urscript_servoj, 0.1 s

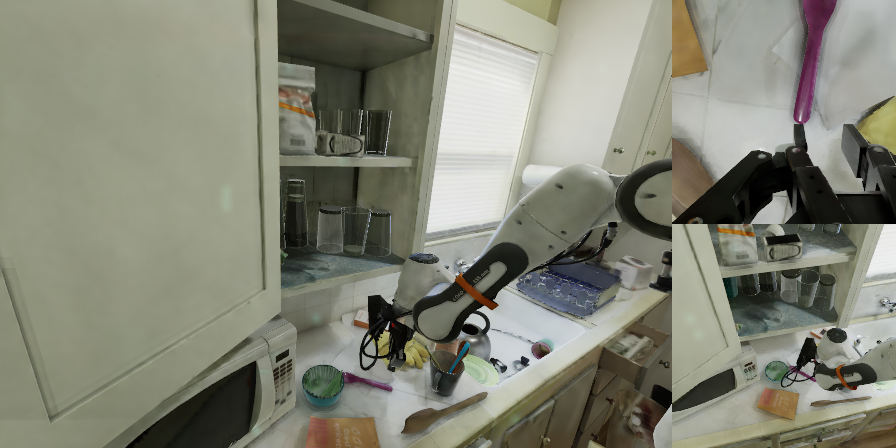R joints -33 12 28 -137 -12 157 147, 540 -36 101, 15 0 -99, 60 -80 9, 29. Camera 228 572 688, 65 -71 -27, -73 -68 5
servoj([-0.5765, 0.2129, 0.4879, -2.3925, -0.2087, 2.7435, 2.5592])
rq_move(167)

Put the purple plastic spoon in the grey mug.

servoj([-0.6309, 0.3380, 0.5213, -2.3811, -0.0817, 2.8777, 2.5172])
